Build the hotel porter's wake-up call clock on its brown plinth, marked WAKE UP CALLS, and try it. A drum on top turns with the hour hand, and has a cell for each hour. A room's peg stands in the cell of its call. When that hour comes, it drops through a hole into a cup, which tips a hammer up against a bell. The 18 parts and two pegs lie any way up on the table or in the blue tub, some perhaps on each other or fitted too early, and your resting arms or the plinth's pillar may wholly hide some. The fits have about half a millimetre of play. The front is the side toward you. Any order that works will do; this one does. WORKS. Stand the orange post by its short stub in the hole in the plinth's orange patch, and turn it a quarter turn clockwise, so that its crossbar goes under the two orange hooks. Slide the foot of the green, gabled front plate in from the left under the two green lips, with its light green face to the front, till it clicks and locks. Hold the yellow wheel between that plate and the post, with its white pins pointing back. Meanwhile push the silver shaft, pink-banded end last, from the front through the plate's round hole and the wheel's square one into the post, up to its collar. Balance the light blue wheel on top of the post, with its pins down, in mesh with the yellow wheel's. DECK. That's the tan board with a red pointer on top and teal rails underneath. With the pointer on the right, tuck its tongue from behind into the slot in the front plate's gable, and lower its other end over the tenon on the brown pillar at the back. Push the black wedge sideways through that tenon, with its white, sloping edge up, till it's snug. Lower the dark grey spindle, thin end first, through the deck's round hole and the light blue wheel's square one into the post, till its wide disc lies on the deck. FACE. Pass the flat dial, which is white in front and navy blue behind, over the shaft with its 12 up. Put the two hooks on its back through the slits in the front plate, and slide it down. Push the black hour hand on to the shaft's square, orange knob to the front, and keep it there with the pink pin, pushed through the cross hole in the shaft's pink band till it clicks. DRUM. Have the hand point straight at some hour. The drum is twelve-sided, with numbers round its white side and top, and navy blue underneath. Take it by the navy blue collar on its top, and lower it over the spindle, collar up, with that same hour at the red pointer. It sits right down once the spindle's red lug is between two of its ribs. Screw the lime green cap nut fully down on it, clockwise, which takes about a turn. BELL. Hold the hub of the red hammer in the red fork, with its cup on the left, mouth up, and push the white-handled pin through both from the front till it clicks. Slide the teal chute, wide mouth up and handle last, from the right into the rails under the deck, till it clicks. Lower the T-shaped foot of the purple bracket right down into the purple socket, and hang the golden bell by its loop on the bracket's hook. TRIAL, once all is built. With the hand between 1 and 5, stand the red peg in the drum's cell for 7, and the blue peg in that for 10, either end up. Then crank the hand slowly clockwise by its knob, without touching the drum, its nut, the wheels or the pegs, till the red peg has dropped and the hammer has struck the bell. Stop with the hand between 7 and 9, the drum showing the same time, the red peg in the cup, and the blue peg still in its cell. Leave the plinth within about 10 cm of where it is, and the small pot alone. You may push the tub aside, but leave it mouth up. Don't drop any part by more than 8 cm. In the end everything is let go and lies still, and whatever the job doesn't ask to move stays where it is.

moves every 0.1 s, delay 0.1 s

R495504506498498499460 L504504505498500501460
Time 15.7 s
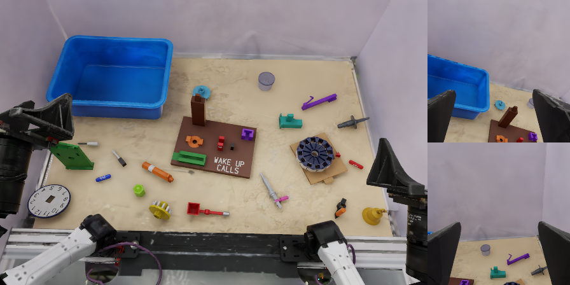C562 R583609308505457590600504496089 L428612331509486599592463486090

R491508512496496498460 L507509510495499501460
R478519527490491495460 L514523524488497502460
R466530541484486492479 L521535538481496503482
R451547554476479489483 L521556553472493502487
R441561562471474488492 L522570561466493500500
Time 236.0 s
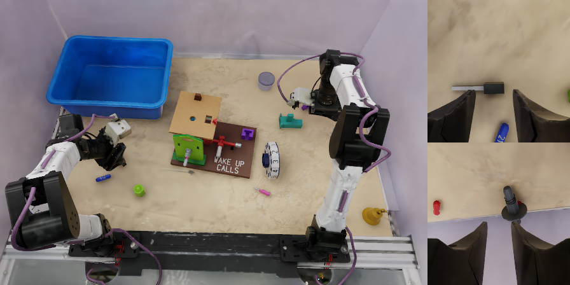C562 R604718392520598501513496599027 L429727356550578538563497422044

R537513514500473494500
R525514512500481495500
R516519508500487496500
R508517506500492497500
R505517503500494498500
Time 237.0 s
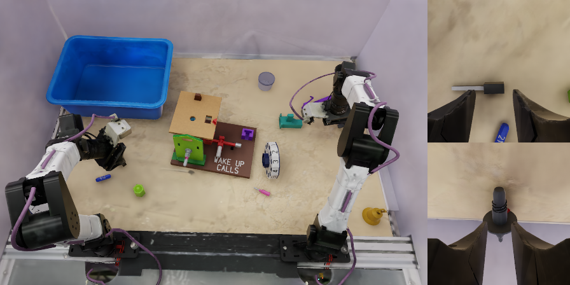C562 R617729394521598504484499599027 L429727356550578538563497422044

R504500502
R504500502
R503500500
R502500499
hold
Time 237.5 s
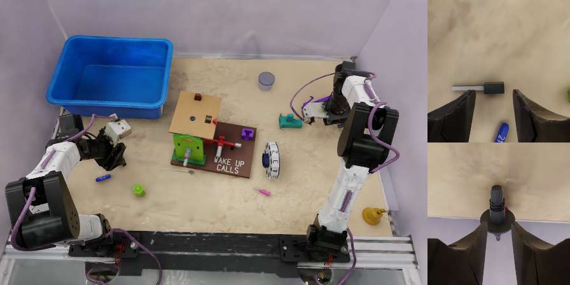C562 R617729395522597505483499599027 L429727356550578538563497422044

hold
hold
hold
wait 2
R498503500500500500507 L500504500499499502500
R496506499500500500507 L500508500499498503500
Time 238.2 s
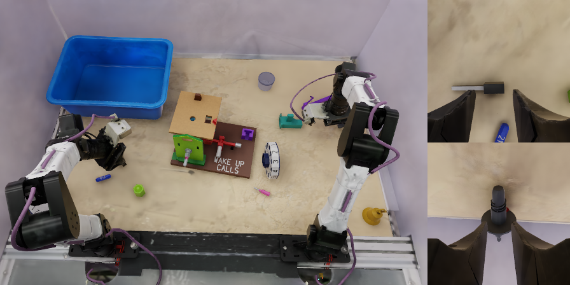C562 R618729395522597505483499598027 L429727356550578538563497422044

R495512499500500500506 L499514500499498503500
R494516500 L498517502499498503500
R497518502 L499516504500499503500
R500519503 L499514506
R500517504 L500510506
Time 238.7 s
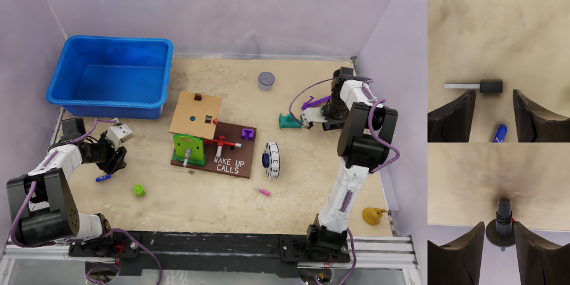C562 R617733393522597504483500598034 L429732355548580537564497423044

R499514505 L500508506
R499510505 L501505506
R499508504 L502504504
R499506503 L502502504
R498505502 L502502503
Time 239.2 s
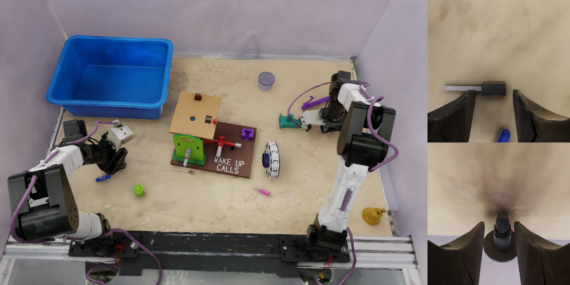C562 R618738394523597505483499598034 L428734355547580538564498423044

R498504502 L502502503
R497503502 L502502503
R497503501 L501502502
R497503501
R498503500
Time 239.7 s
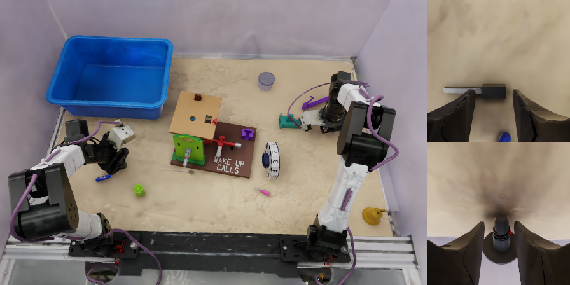C562 R618739394523597505483499598034 L429735356547580538564499423044

R499502500
hold
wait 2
R497500501 L502500501
R494500502 L503500502499501500500
R494500502 L502500502
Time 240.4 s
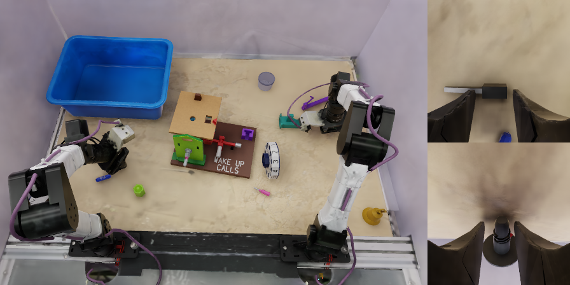C562 R618739394523597505483499599034 L429735356546580538564499423044

R495499502
R496499502 L499498503
R497498502 L499497503
R498498502 L499497503
R498498502 L499496503
R498498502 L499496503
R498498503 L499497503
R499498503 L499497503
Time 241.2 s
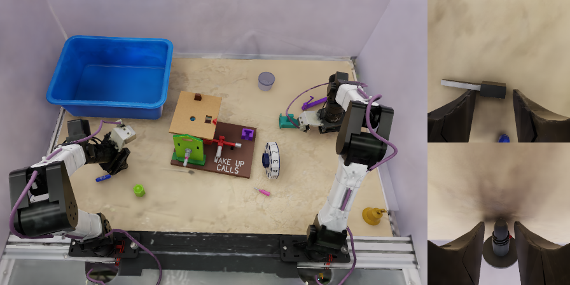C562 R617740394522597504483499599034 L429736356547581536564498423044

R500498502 L500498501
R501498502
R501498502
R501498502
R501498502
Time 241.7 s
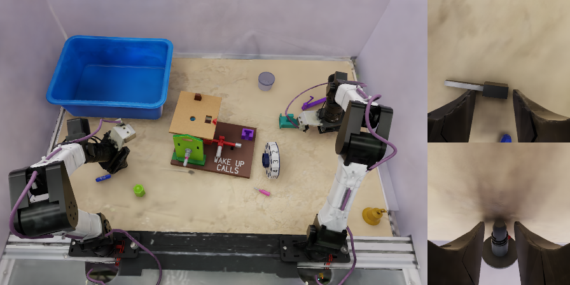C562 R616740394523597505483499599034 L429735356547581537564498423044

hold
hold
hold
hold
R500500499500500500472 L500497499500501500500
R500500500500500500472 L501495498499502500500
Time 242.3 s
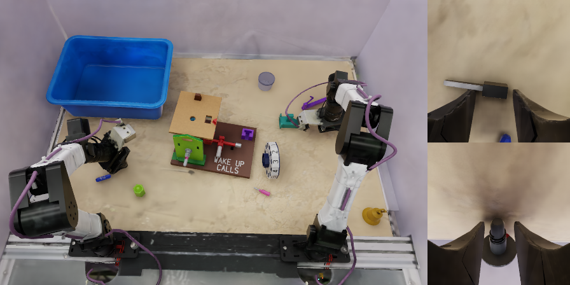C562 R616739395523597505483499599030 L429735356547581536564498423044

R500500499500500500480 L502494499500506500500
R500500499500500500491 L503492501502511501500
R500500499500500500491 L503495502502513501500
R500500499500500500491 L504499502502513500500
L505503500501511499500
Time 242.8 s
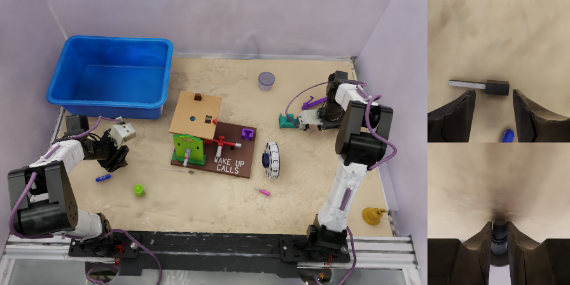C562 R616739395523597505483499599016 L429733357547582534560499420044

L506505499501508498500
L506504499501506498500
L506504499502505497500
L506503499501504497500
L506503499501504497500
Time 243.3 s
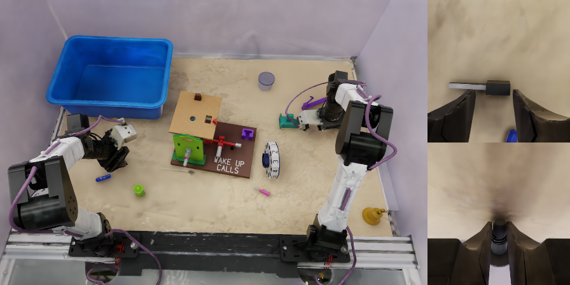C562 R616739395523597505483499599016 L429734357547583531556499417044

L506502500501504497500
L506502500502504497500
L506502500502504497500
L506501500502504497500
L506502500502503497500
L504502499501502498500
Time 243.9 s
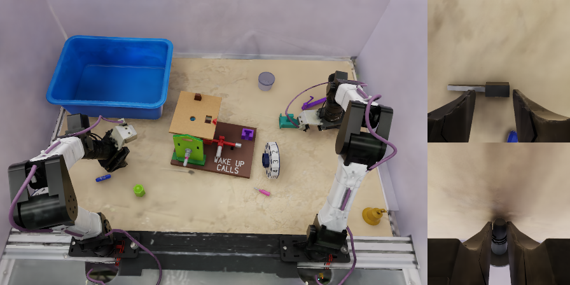C562 R617739395523597505483499599016 L429734357549582531554499416044

L503502499
L502502497
L501503496
L501503496
L501502497
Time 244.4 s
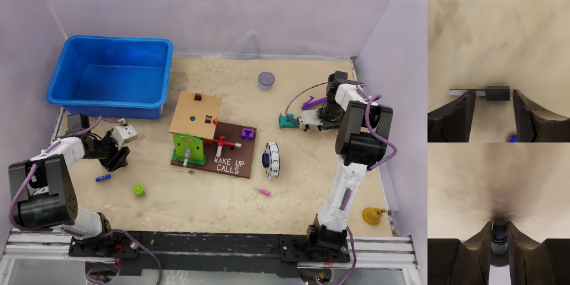C562 R617739395523597505483499599016 L430734357550580531553500415044

L500501498
hold
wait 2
L499500499499499500470
L499500500499499500470
L499500499499499500478
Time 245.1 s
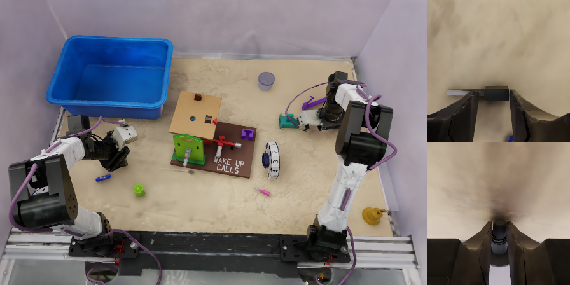C562 R617739395523597505483499599016 L430735357551581531553499415036

L498501498499499501487
L498501498499499501487
L498501498499499501487
L498501498
L498501498
L498501499
L499501499
L499501499
L499501499
L499501499
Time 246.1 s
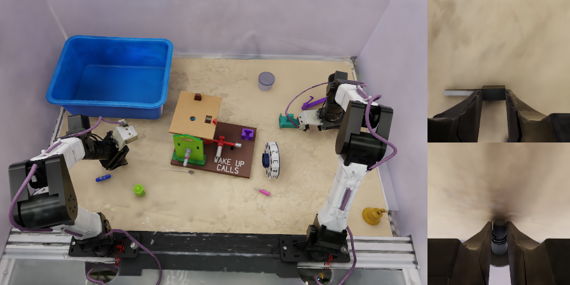C562 R617739395523597505483499599016 L430735357551580531553499415027

L499501499
L499501499
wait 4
R500496500 L499497499
R500492500 L499493499
R501483499 L500484499
